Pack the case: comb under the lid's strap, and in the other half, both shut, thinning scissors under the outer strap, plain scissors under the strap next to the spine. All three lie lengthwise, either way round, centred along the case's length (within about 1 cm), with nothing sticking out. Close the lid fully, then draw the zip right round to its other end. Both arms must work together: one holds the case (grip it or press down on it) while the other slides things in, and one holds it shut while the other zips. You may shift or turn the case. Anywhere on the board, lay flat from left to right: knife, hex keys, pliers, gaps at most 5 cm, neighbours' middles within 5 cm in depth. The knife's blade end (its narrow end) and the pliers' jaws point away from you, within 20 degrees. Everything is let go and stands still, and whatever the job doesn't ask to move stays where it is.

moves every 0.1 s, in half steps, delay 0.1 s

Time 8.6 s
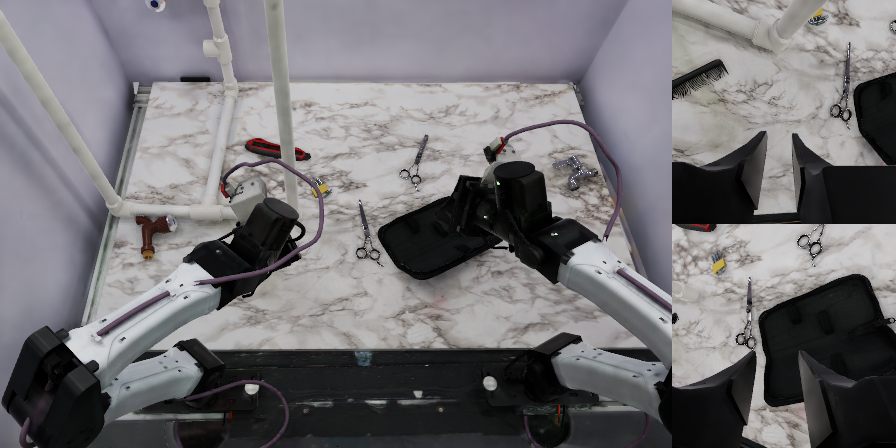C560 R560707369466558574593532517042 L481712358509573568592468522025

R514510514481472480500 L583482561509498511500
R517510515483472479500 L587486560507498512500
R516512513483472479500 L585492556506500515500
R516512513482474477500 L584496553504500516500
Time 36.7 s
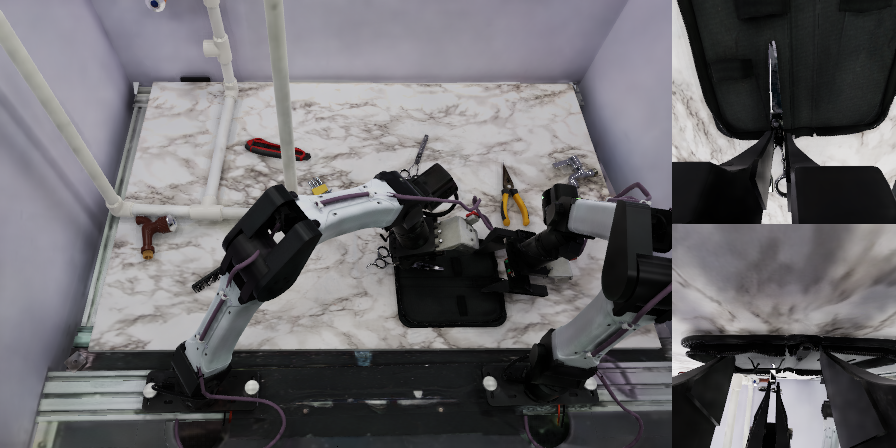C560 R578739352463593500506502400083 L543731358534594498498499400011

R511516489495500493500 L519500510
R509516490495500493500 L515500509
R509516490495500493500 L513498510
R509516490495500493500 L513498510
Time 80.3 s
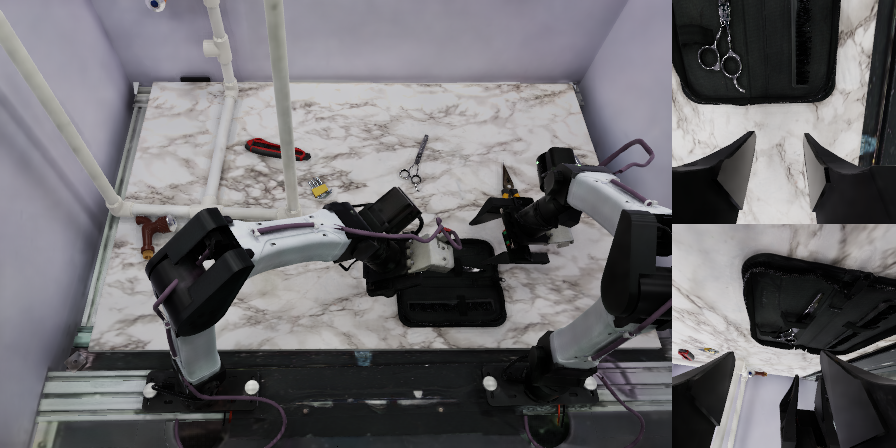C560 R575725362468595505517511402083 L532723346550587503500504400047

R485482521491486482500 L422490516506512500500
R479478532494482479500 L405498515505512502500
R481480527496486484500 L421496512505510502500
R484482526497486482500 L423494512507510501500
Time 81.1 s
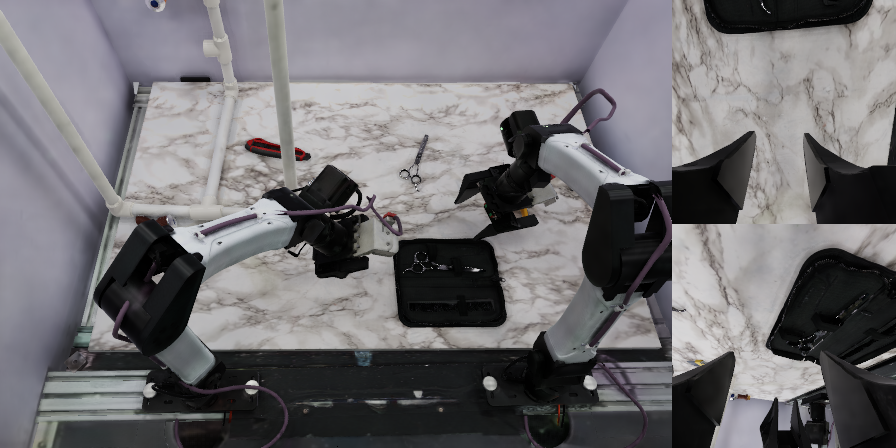C560 R571723373487599503535507406083 L509720354550586508498510401047

R486490525500480478500 L422500504503514501500
R483488537501476476500 L409502504503514501500
R484490530501480482500 L424500503503512501500
R485490528503480481500 L426500498503514501500
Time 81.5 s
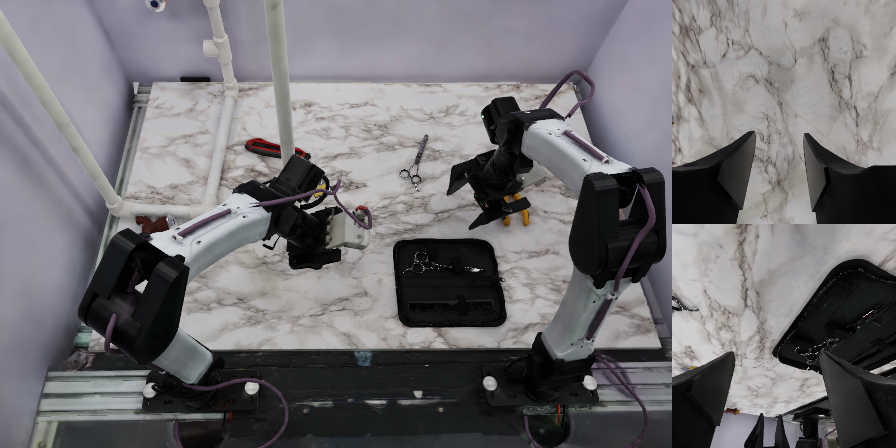C560 R569722380497600505545506411083 L496719359550586511497514401047

R490490528503480480500 L425502496503516501500
R484490536506476476500 L413502498503516501500
R485490532505478481500 L428502497500512500500
R486490529505478481500 L432502493500516500500
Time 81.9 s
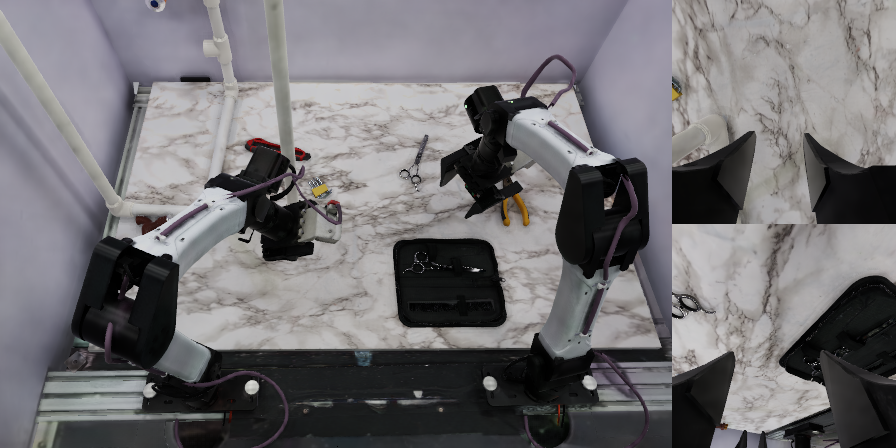C560 R568722385505599509553505415083 L486719362550586512495517402047

R489490530504478479500 L430500492500516500500
R484488541508476477500 L419498498502516499500
R485490532507478480500 L433496499501512497500
R486492529507478480500 L440494507503516497500
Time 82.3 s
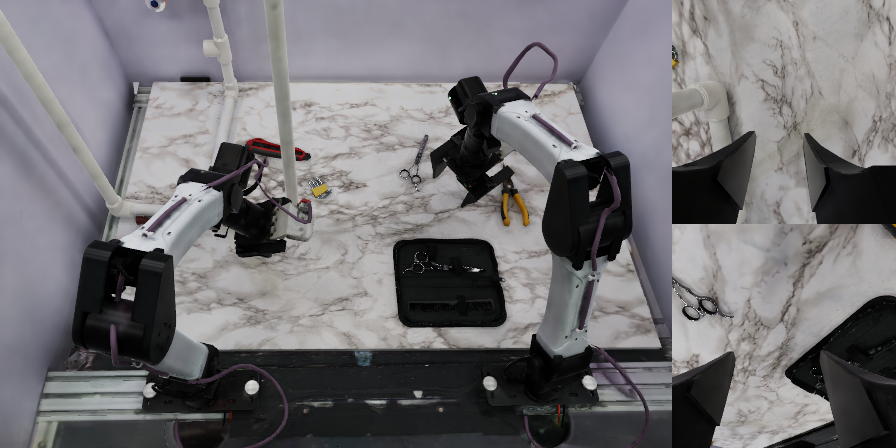C560 R566722391512598515561504421083 L473720364549586512493518402047

R487490533509478479500 L443492519503516497500
R484488545513474478500 L432494530503516497500
R486488536510478483500 L445496520503512497500
R484490536512478482500 L464498529501514497500
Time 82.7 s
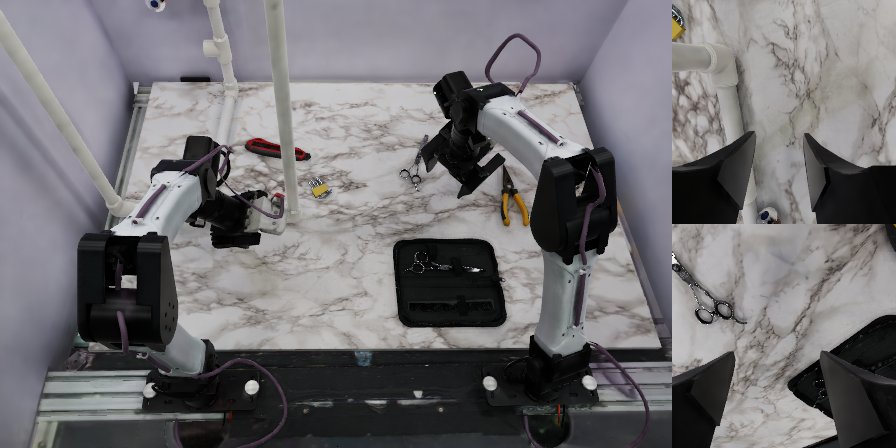C560 R564723396519596521569502428083 L462719369549586514491522403047

R485490543514478481500 L479500543500516496500
R480488558520474481500 L478500567500514496500
R480490551517478484500 L480502551499510496500
R480490551518478486500 L483502550499508496500
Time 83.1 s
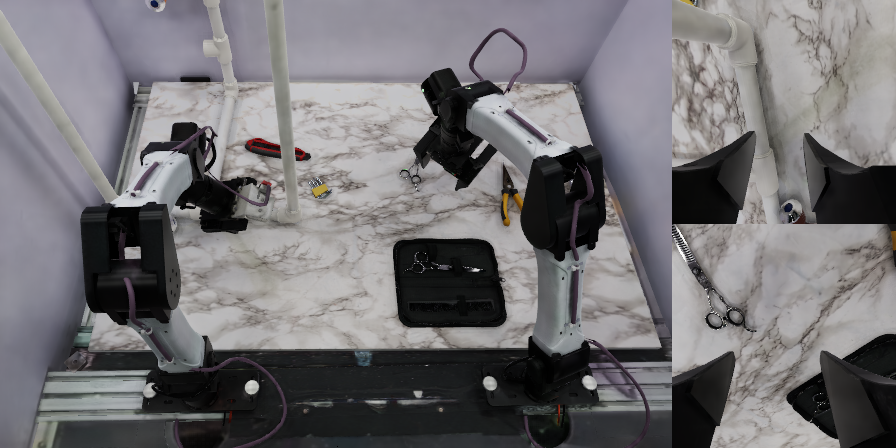C560 R564723401524593528576500435083 L458720378549586514486524404047

R479490556520478485500 L489500552499508496500
R476492564524474484500 L487502570499506496500
R476492553521478487500 L489506552496504495500
R473492556523476487500 L488506550496504495500
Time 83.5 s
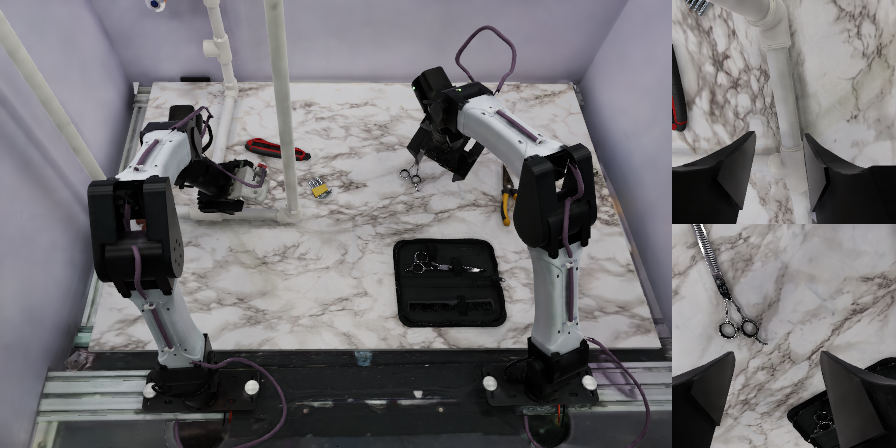C560 R563724407527589536582498443083 L455721389549586515483526405047

R474492558525476488500 L487506553494506496500
R472496565528474484500 L485504571496506495500
R475498555523478488500 L488506550496504495500
R476506548521480487500 L495506545494504496500
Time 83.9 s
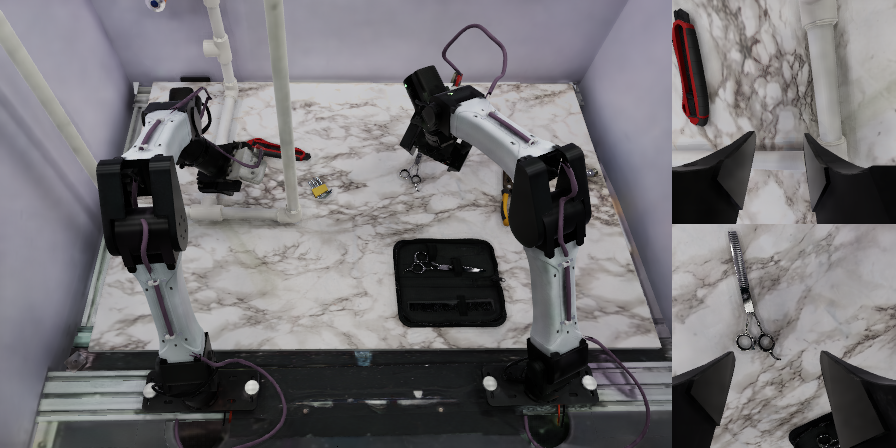C560 R560724415527583550588499453083 L453723404549586516481528406047

R479512545519480488500 L503502546494504496500
R478512548521478487500 L507498571497504497500
R479508539516482491500 L506504547495504498500
R482504529512488493500 L527506534492502501500
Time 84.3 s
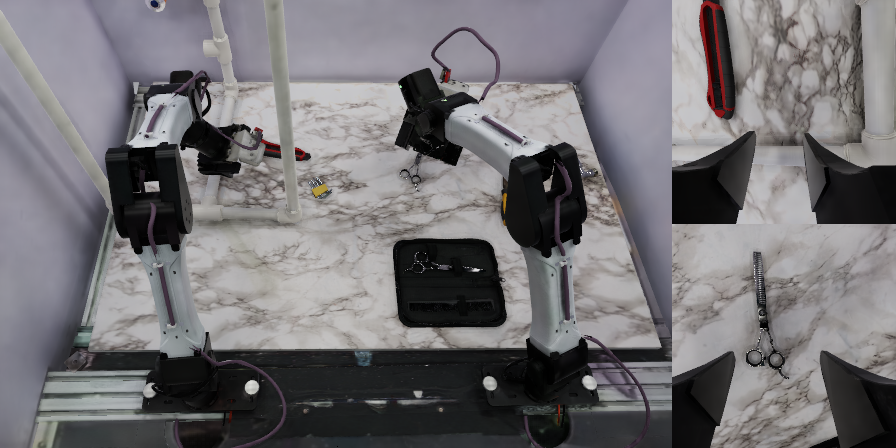C560 R559726420526578557592498461083 L451723416549585518481531407047

R484498519509492496500 L546500529491502504500
R488498513507496497500 L559494545494502507500
R489500509504496499500 L546498533494500507500
R490500506 L533506523490496506500
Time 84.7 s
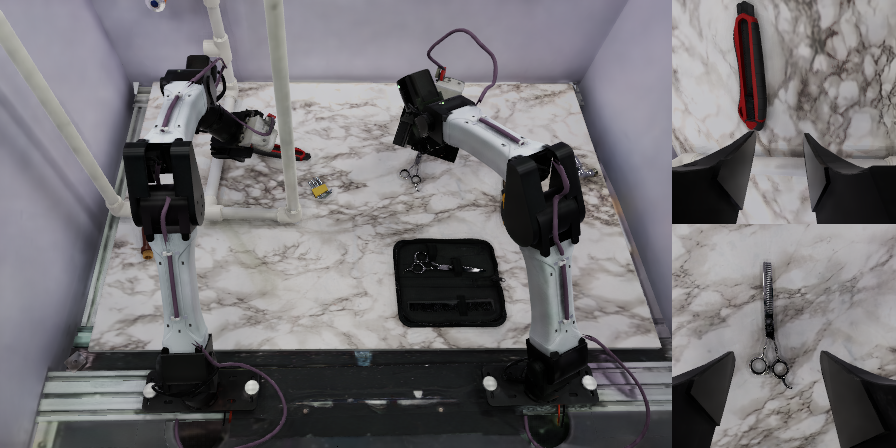C560 R559726422526576560593498463083 L459721423549585519477533408047

R489500504 L520508513488492507500
R491500506 L518504519490492508500
R495498504 L518506512490494508500
R498494505 L519508503490496506500
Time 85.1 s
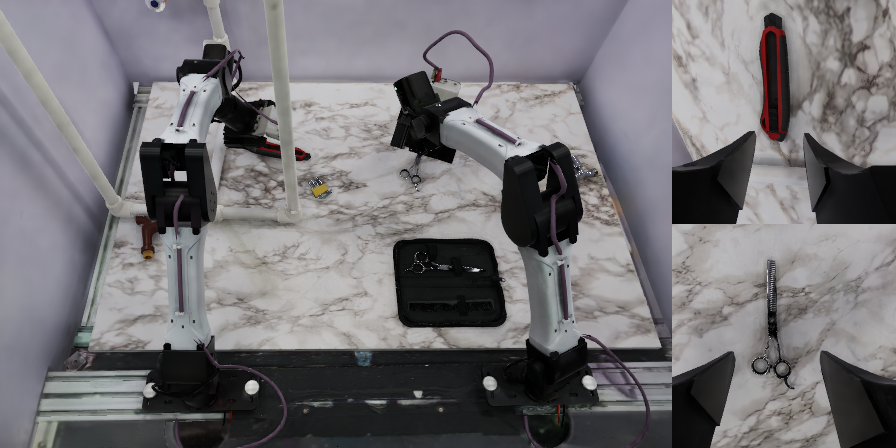C560 R558727422525576560593497464083 L464721429547586520478533408047

R500492506 L514508498490496506500
R500492506 L507510495488496507500
R500492504 L503508497490496506500
R500492504 L506508498490496506500
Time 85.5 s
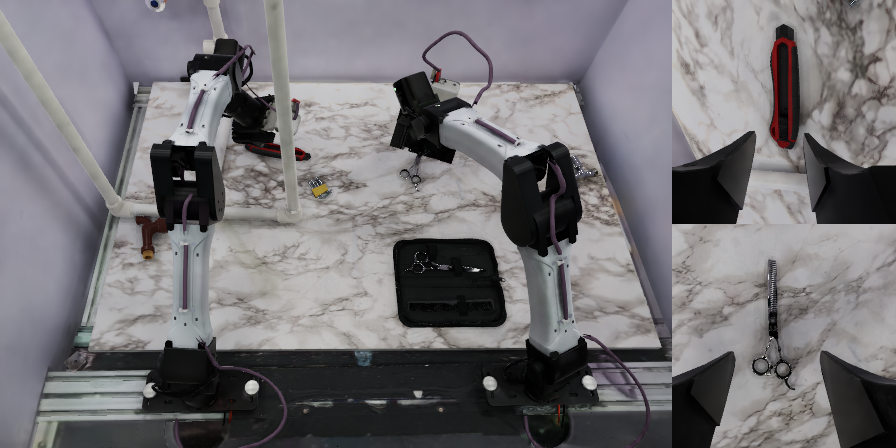C560 R557727422525576560593497464083 L467720432546587520478533408047

R500494504 L506512493490496506500
R501496502 L509510494490496506500
L504512490490496506500
L500510489491498504500
